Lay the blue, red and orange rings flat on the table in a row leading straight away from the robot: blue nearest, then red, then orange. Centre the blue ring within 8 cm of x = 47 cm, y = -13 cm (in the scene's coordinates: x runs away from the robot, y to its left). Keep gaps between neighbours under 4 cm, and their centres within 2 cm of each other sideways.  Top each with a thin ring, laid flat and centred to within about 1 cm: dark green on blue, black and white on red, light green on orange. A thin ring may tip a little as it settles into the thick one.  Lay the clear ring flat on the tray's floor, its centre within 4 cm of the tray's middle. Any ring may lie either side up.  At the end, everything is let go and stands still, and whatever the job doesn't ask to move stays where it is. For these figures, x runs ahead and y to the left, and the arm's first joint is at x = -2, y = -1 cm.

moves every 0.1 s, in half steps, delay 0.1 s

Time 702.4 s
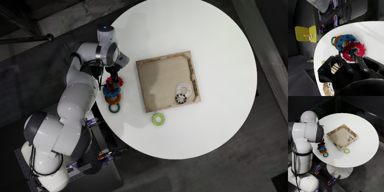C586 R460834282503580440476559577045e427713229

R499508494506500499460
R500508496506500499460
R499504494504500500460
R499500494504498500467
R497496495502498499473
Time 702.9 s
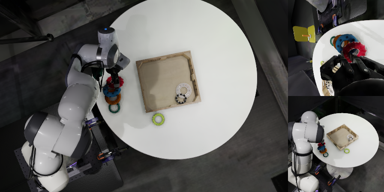C586 R461835282502581441476558578027e427713228

R497496495500498500473
R498496496500498500473
hold
hold
hold
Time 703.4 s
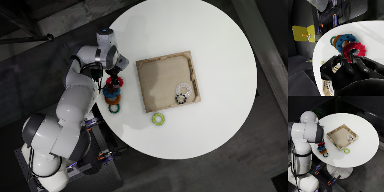C586 R460835281503581442476557579027e426712227

hold
R501488502
R501476502
R501458502
R500444500
R496452497
R492466497
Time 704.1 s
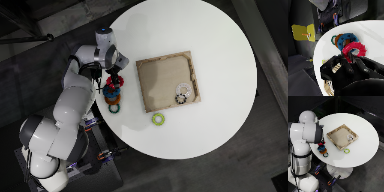C586 R461831282506582443476557579027e425711226

R489480496496504506490
R487490496497504508490
R487494496496504509490
R487494496497504508490
R490494498496502506490
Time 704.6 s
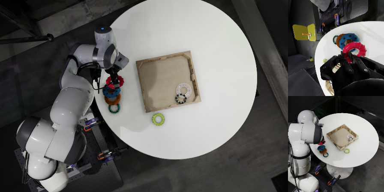C586 R461828281505582443476557579027e423709225

R495494503
R500496504
R501498506
R500502504
R499504503
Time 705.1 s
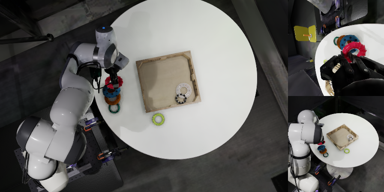C586 R460827281503581442476557578027e424709225

R499504503
R499504503
R499504503
R501504502
hold
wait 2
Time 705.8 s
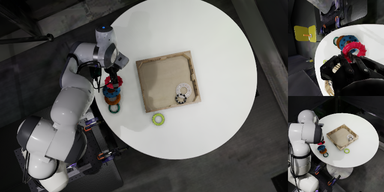C586 R460827281503581442475557578027e424710225

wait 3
R513496491504500498490
R526492480506498499490
R547486465513498498490
R563482451517494498490
R572480439521494496490
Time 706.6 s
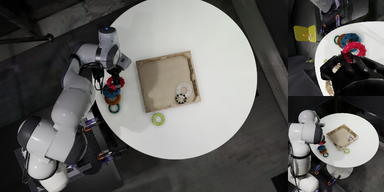C586 R464827280502582443475556579027e424709224

R572480430521492496490
R569482428522492496490
R567484428522490496490
R565486429522490496490
R563486428521492496490
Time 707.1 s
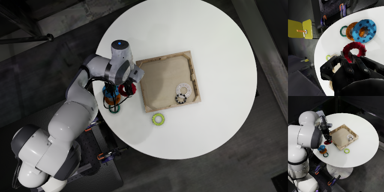C586 R480824269504588452474547584027e421704215

R562490431521492496490
R560492432521492496490
R559496435522492496490
R559500435523492497490
R559502435523492497490
